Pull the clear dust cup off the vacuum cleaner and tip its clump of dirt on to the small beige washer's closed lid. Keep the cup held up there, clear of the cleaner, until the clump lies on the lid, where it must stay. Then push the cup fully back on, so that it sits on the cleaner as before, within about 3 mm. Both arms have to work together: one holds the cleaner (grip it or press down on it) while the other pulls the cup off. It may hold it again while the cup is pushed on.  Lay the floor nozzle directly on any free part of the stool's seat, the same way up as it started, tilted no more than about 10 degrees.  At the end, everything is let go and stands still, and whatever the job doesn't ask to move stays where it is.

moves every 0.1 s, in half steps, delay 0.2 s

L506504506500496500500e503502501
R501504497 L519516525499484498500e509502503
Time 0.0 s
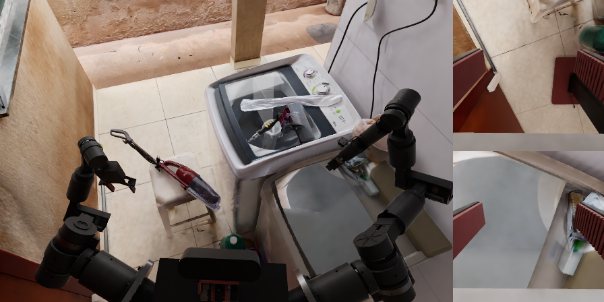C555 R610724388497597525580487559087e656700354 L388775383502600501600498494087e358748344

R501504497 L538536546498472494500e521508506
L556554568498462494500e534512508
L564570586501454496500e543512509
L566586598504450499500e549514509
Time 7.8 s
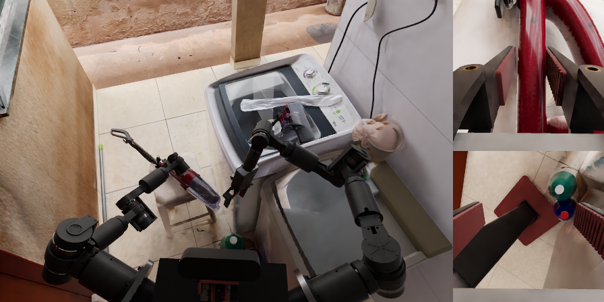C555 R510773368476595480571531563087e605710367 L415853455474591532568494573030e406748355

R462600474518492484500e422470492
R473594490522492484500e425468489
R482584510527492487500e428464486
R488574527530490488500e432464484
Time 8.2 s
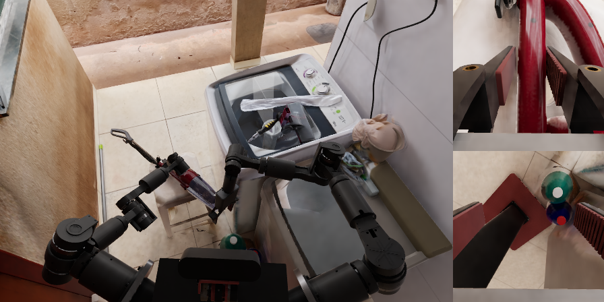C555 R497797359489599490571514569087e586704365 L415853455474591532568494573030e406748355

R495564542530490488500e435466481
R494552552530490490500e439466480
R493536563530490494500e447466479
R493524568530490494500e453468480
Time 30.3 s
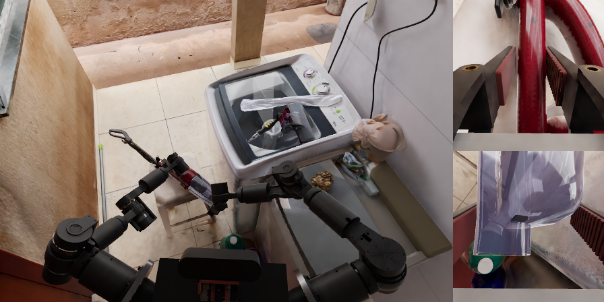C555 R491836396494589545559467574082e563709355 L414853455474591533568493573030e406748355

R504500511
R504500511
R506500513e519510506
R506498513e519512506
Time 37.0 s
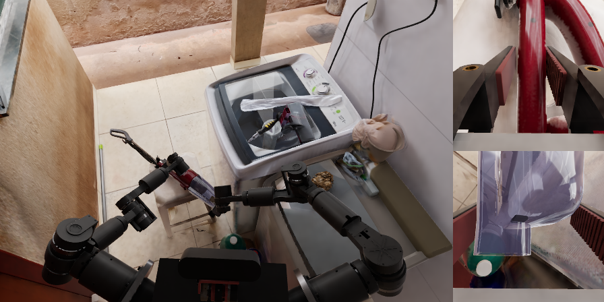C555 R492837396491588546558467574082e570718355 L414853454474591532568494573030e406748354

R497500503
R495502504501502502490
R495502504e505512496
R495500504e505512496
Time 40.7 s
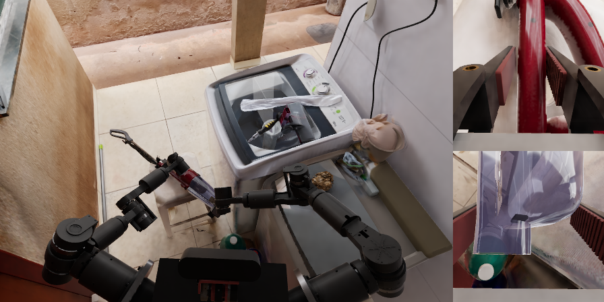C555 R491838396490588547559467574082e571721354 L415853455474591532568493573030e406748355

R498500501499500503505
hold
hold
hold
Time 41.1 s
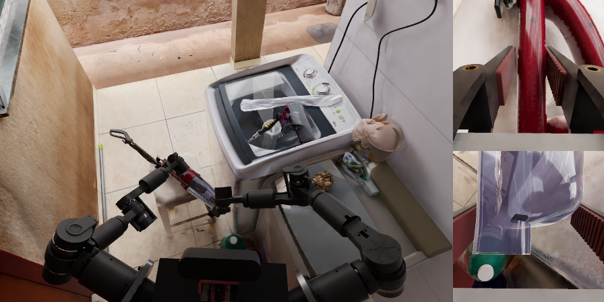C555 R490838397490588547559467574083e571721354 L415853455474591532568493573030e406748355

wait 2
R497490497
R494480496
R494474494 L500500500500500500528
R495472491 L500500500500500500528
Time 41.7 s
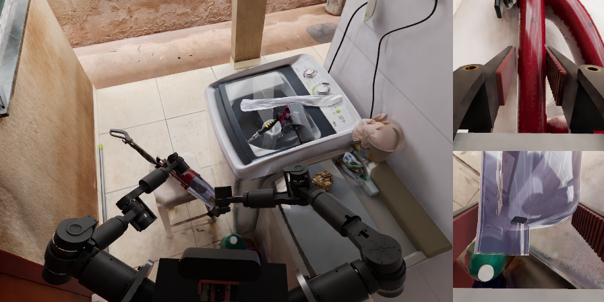C555 R489836396489588547559468574084e571721354 L415853455474591532568493573030e406748355

R496474493 L500500500500498500526
R499476492 L500500500500498500508
R503474489
R503474489
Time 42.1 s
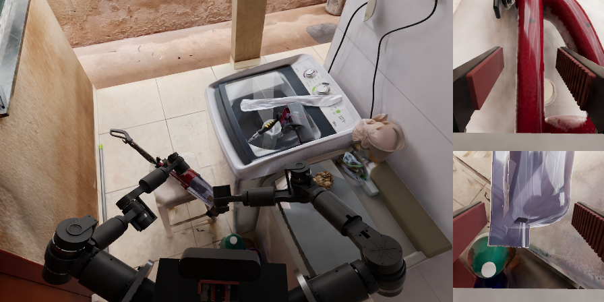C555 R488831395489587547559467574084e572718356 L415853455474591533568493573056e406748355

R501474489
R503474491
R503474491
R503474489
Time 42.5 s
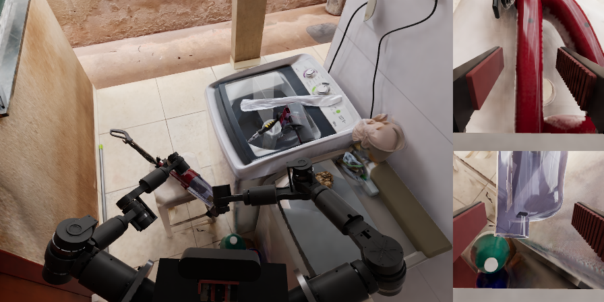C555 R489826392489587547559467574084e573715357 L415853455474591533568493573056e406748355

R501482491
R504450486498500507500 L508468487
R506414475496500512500 L517436475
R509398476494500515500 L519410487501506504500
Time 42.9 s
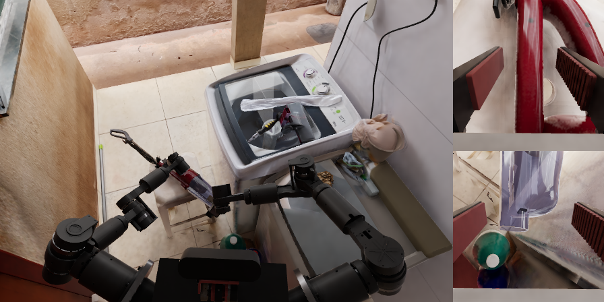C555 R489820390488588547559468574084e575711359 L416852454474591532568493573056e406748355

R510398478495502516500 L516394503502508508500
R512398479497504516500 L518388509504508507500
R515398480497506516500 L518386509502510508500
R518398484496506514500 L517388507502508508500e497474524
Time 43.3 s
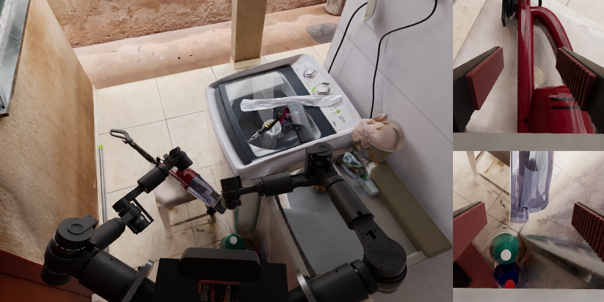C555 R491800384479588544563478574084e585701365 L420833452473590534571495571056e402750353

R518398486498506513500 L521386506504508507500
R522398489499510515500 L518386505502508508500
R524398490500512513500 L520386502502506506500
R530398494502514512500 L523384501502506506500
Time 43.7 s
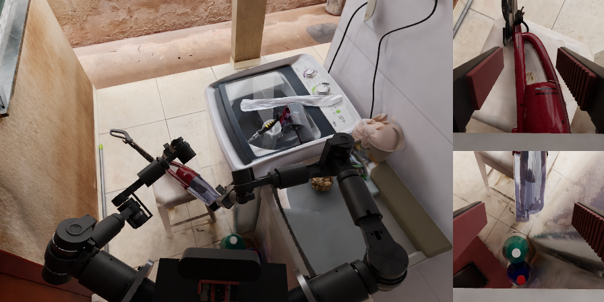C555 R494781380472586543568486572084e593692368 L423812453470588537575498566056e402746357

R531398498502516512500 L523386499502508506500
R537400503503520510500e528422495 L522386497504508505500
R540402506503522510500e522416491 L523386494503506503500
R542400514505522509500 L525386492501504504500
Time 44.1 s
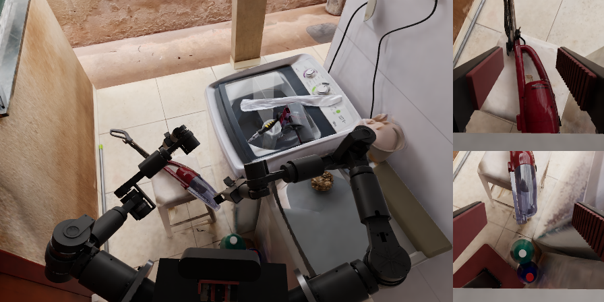C555 R500757378469583546578494562084e601680369 L427786453468586540579501562056e406737363

R545404517504524507500 L524386490501504504500
R549406520504522507500 L525384487501506504500
R550408524504520507500e539430477 L527386487503506503500
R552412531504520505500e544430473 L527386485503504503500
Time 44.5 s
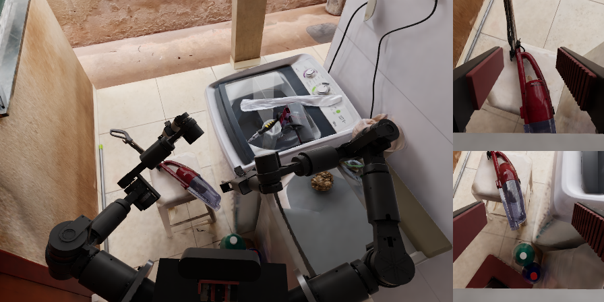C555 R510738381473580553588498547084e606665366 L432762450466585541581504559056e412727369

R555412534505518503500 L528388482501504504500
R557416538505518503500 L527386481
R555418541503516503500 L527388481503504501500
R559424544503514503500e556462471 L529388480503504503500
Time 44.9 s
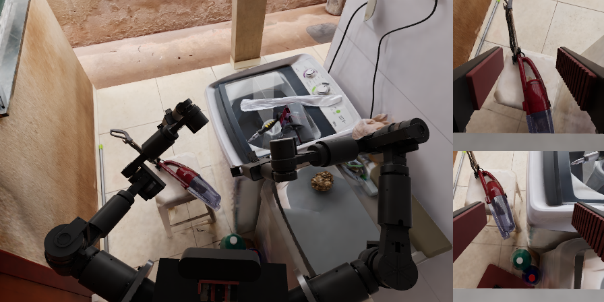C555 R521720386478578559594500534084e615654362 L437738447465583543583505556056e419714373

R560426548503514503500e555464469 L529388478
R562426549503514501500 L528386476501504502500
R560426550501512502500 L528386476
R535456529501508502500 L517434488
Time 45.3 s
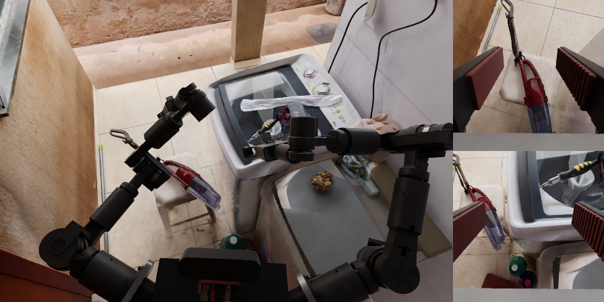C555 R532705394482576562596501526084e624647357 L442718443465582545584506555056e425700375

R511488507 L505478496
L500500500
hold
hold
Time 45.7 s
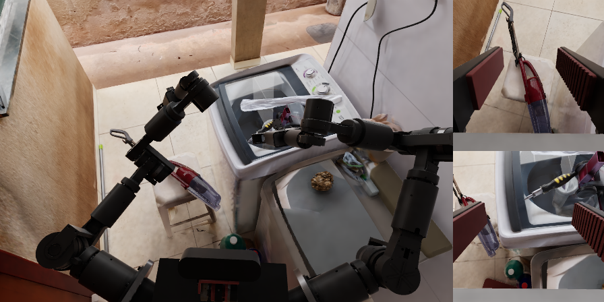C555 R540696401486576564598501520084e629645354 L445704440465582546584506553056e430688374

R506504511e508502498
R520516536501502502500e527508493
R540530565503502501500e552514485
R568544591504504501500e572518476
R596558606506506500500e587522465
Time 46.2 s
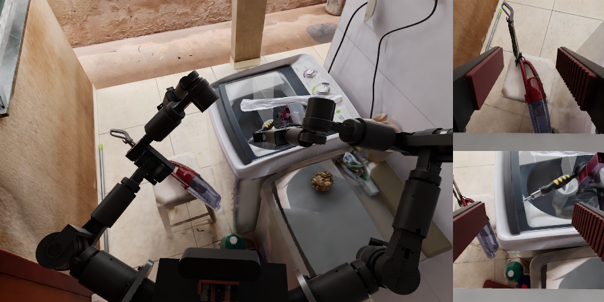C555 R541697403485575564598502521084e631646354 L445704440465582545584506553056e430688374

R620568608508506499500e593526455
R636574601508506498500e594526446
R646580585506506494500e586524440
R644576567506506494500e575520440
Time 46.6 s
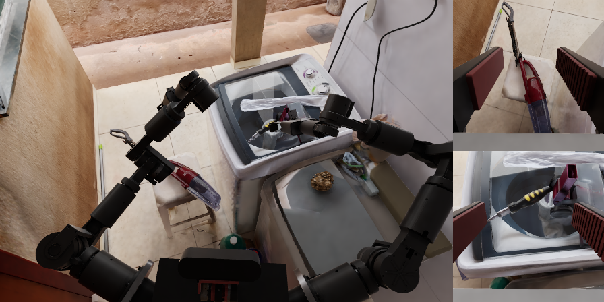C555 R558708425486572568598500519084e648650347 L445704440465582545584506553056e430688374

R629566546504504494500e563516442
R604552527503504495500e547512451
R565532512e528508470
R527514504e512504486
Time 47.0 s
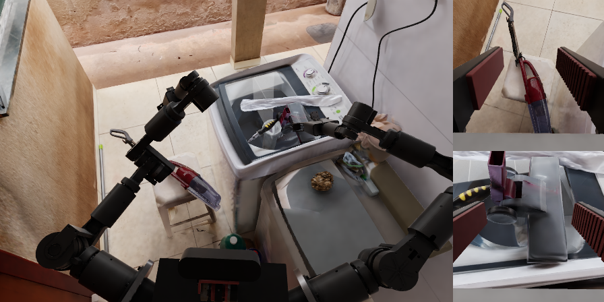C555 R589724440492569572598494517084e664654335 L445704440465582545584506553056e430688374

R507504502
hold
hold
hold
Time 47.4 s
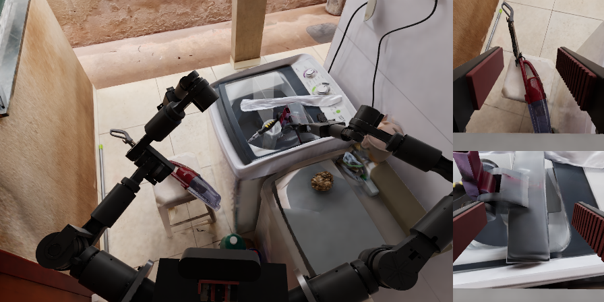C555 R594727441493569572599494515084e668655331 L445704440465582545584506553056e430688374

R499510504504498501500
R501522508507498502500
R502528508506500500500
R502528508508500499500
R500522506506498500500
R502524506504498501500
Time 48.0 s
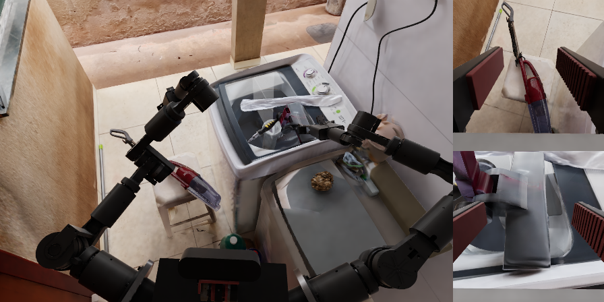C555 R595731443492565576599494515084e668656331 L445704440465582545584506553056e430688374

R502526508506500500500
R502528508506500500500
R501528508506498500500
R502524506506498498500
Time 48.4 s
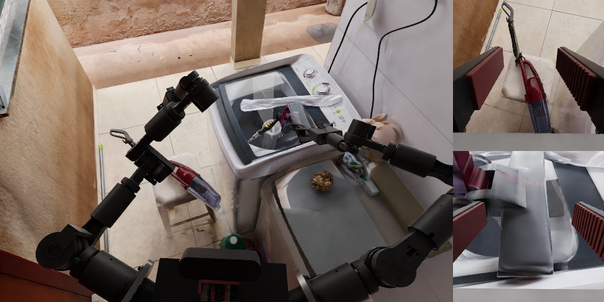C555 R595735445492562578599494515084e668657332 L445704440465582545584506553056e430688374

R503526501e492494507
R500528500e490492509
R498526501
R500528500
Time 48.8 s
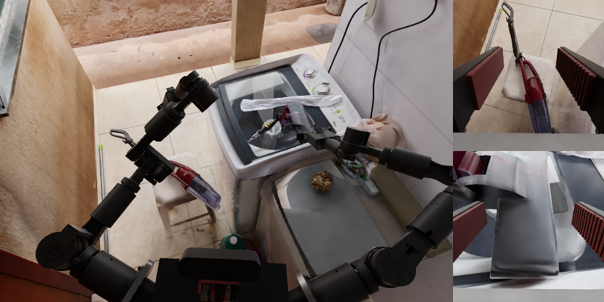C555 R595741445491559580599493516084e667658333 L445704440465582545584506553056e430688374

R499526498
R501520497
R500516500
R500510500500500500460
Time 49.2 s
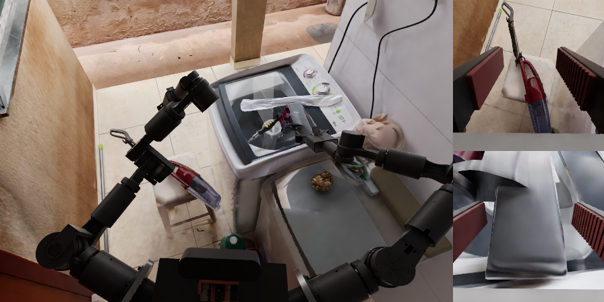C555 R595746446491559581598493516084e666658335 L445704440465582545584506553056e430688374

R500504500500500500460
R500500500500500500460
R500500500500500500460
R500500500500500500460
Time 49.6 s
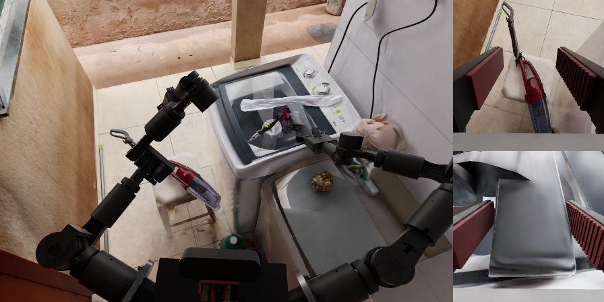C555 R595748446491559581598493516070e665658336 L445704440465582545584506553056e430688374

R500500500500500500460
R500474500
R500450500
R496430499
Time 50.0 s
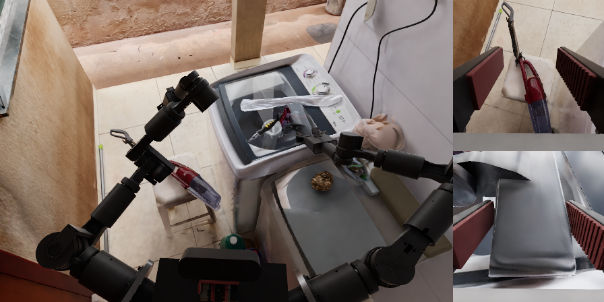C555 R595748446491559580598492516070e666658335 L445704440465582545584506553056e430688374

R489416499
R475412495e496474489
R461410492e487472498
R472444497
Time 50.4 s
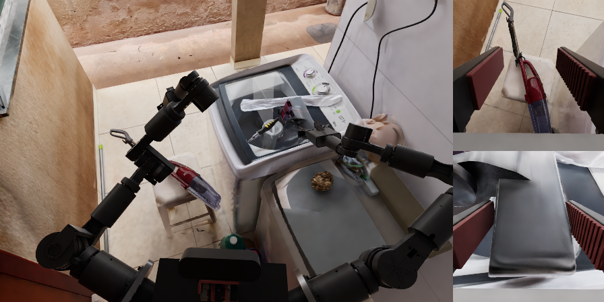C555 R594734444492560580598492516070e667655332 L445704440465582545584506553056e430688374

R489480499
hold
hold
hold
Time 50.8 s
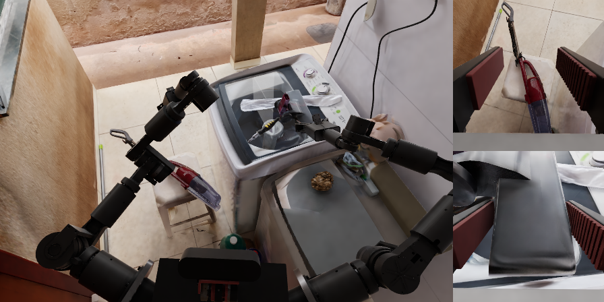C555 R589725443491559580598492517070e666652332 L445704440465582545584506553056e430688374

hold
R491498505e494498506
R468494517502496499490e478496524
R437490531503492497490e457492543
R400490541504488494490e433490564
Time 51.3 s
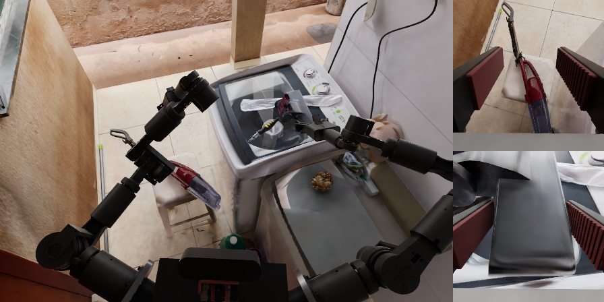C555 R588725444491559580598493516070e664652334 L445704440465582545584506553056e430688374

R365492544504486494490e410494578
R334498540503482497490e390500582
R307506527503480497490e373506582
R289516510501480497490e359514576
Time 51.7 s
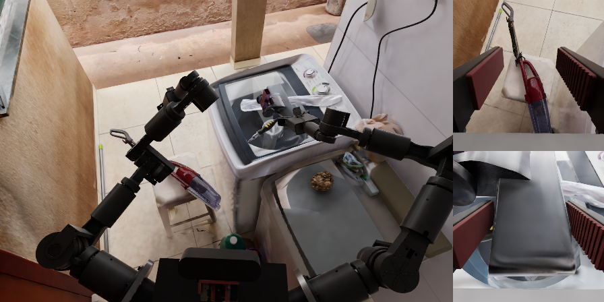C555 R566723453486557581596489524070e649651346 L445704440465582545584506553056e430688374

R276528491500478500490e350524564
R276538470498478501490e350534549
R284548451496480501490e352540536
R300552437495482504490e361542520
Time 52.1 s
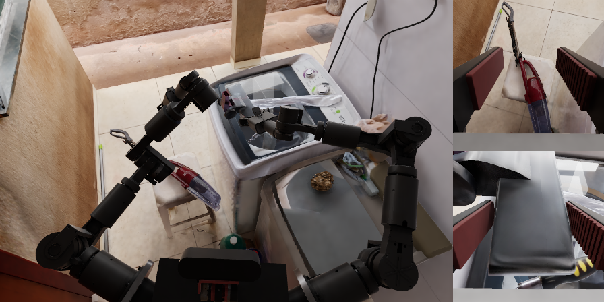C555 R528725455476556579592488536070e624653360 L445704440465582545584506553056e430688374

R326550433494484502490e379540508
R359546435494486502490e399538499
R395536444494490502490e427530495
R440522465496494501490e456518495
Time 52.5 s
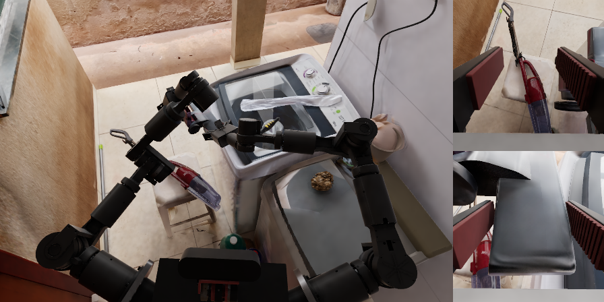C555 R483736442464559573586491550070e594662365 L445704440465582545584506553056e430688374

R477508487e482506497
hold
hold
hold
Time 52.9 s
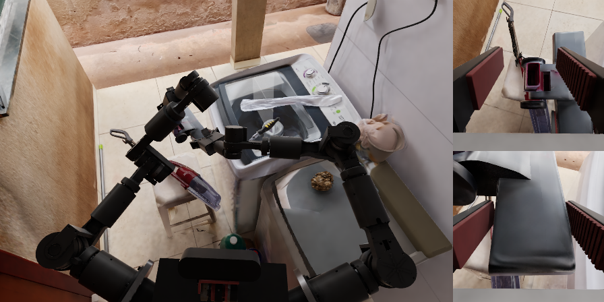C555 R472740436461560570584493553070e586665364 L445704440465582545584506553056e430688374

hold
R498478501
R496456501
R496434501
R500426500
R500434500
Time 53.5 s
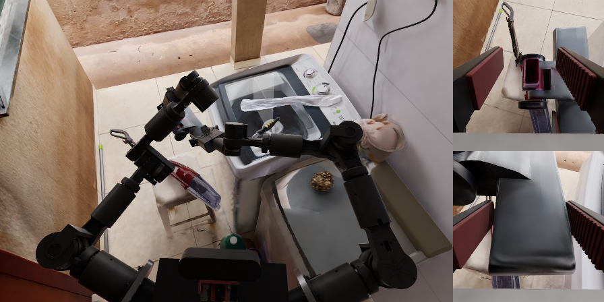C555 R472734436461560570584493553070e586663363 L445704440465582545584506553056e430688374

R501444502
R501468502
R500490500
hold
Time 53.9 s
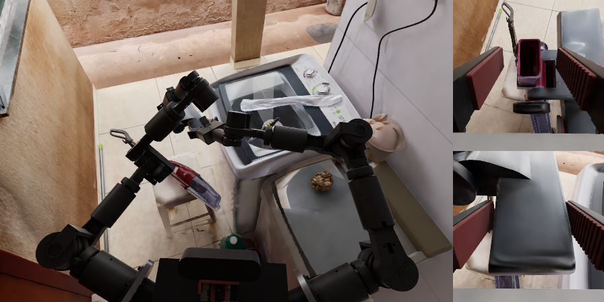C555 R472722436461560570584493553070e587658362 L445704440465582545584506553056e430688374

hold
hold
L500500500501500502460
L500500500501500502460
L500500500500500500460
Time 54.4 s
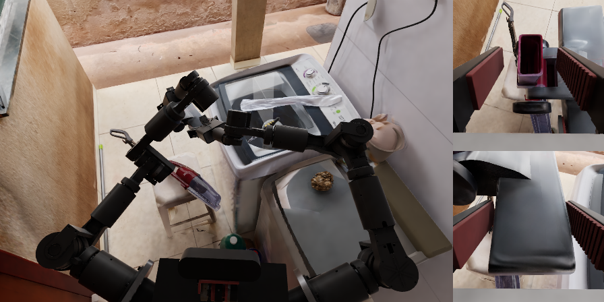C555 R472721436461560570585493553070e587657362 L445704440465582545584507553050e430688374

L500500500500500500476
L500500500502500499479
L500500500502500499479
L500500500500500500479
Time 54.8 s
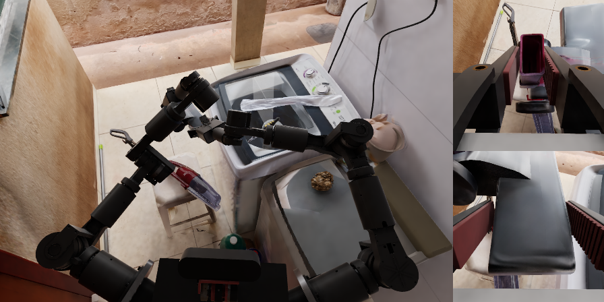C555 R472721437461560570584493553070e587657362 L445704440464582545585508552023e430688374

hold
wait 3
R498500501500502500514
R498500501500502500514
R501498502500500500513
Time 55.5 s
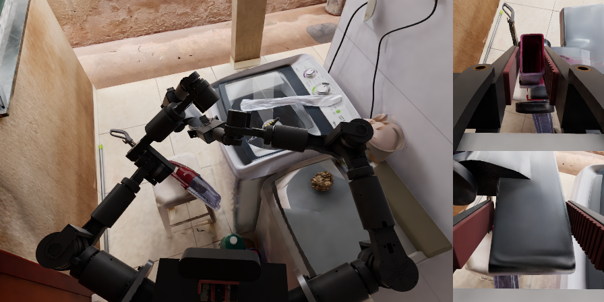C555 R472721436461560570585493553070e587657362 L445704440464582546585508552022e430689374

R502500499501498497507
hold
hold
hold
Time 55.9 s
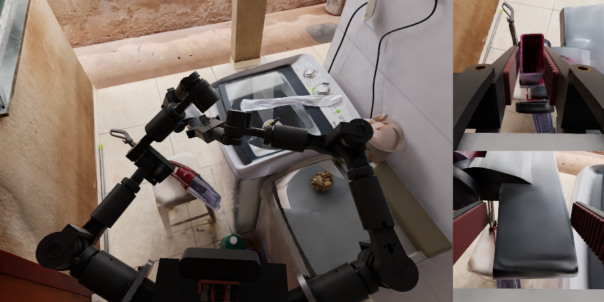C555 R472721437461560570585494552082e587656361 L445705439465582545585508552022e430689374

R517474469
R534446438
R533452453
R525474479
R521484487
R523486488
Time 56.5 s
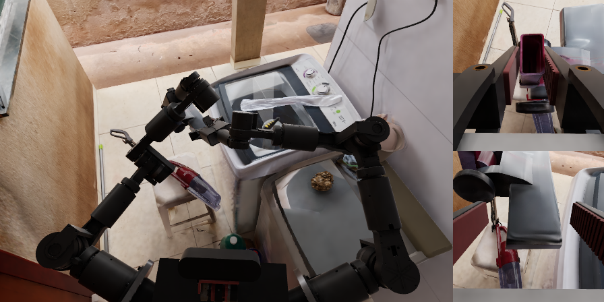C555 R477712428461559570585494553082e592651360 L445705439465582545585508552022e430689374

R518488492
R518488490
R521486487
R521484487
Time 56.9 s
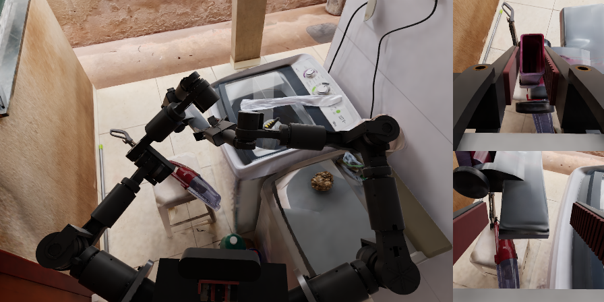C555 R481710426461559570585493553082e597648359 L445705439465582545585508552022e430689374

R522486489
R518488490
R549468490
R582448488
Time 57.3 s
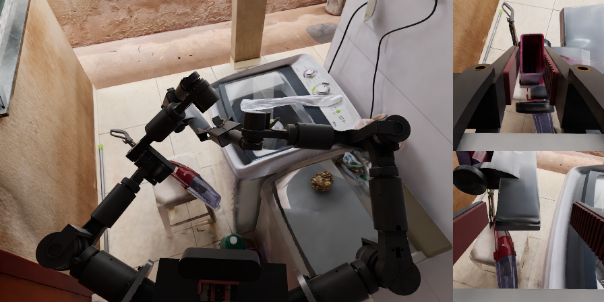C555 R486708423461559570585493553082e602646358 L445705439465582545585508552022e430689374

R598438491
R597438489
R597438489
R597438489
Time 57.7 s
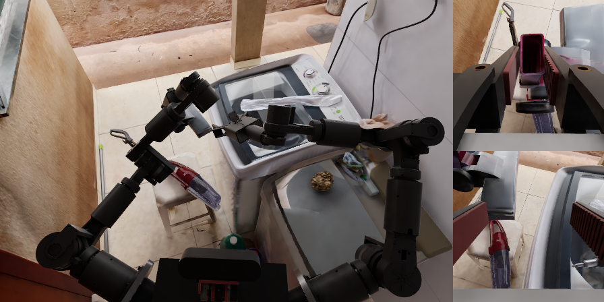C555 R502698421461560570585493553082e617641354 L445705439465582545585508552022e430689374

R558462496
R517486501
hold
hold
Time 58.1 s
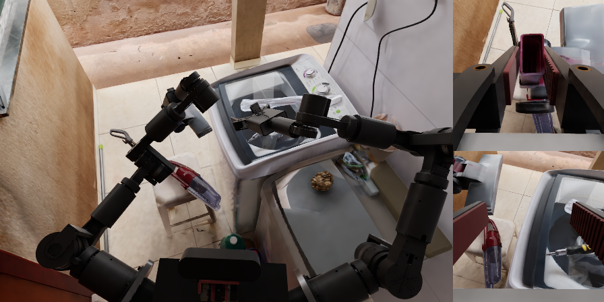C555 R517687419461559571585494552082e632639349 L445705439465582545585508552022e430689374

hold
L494510496
L489520493500498500490
L485526492500496500490
L485526492
L485524492498496501490
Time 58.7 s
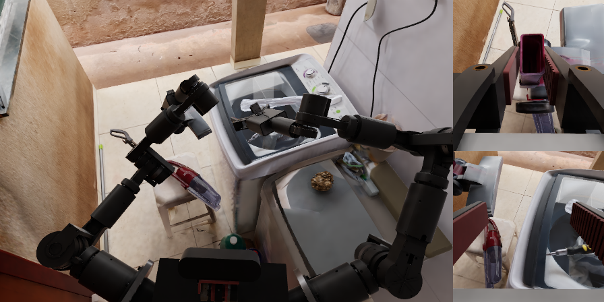C555 R517687419461559571585494552082e632639349 L445707439464582546585508553022e429692374

L487524492
L487524492
L485526492501498502490
L491516497
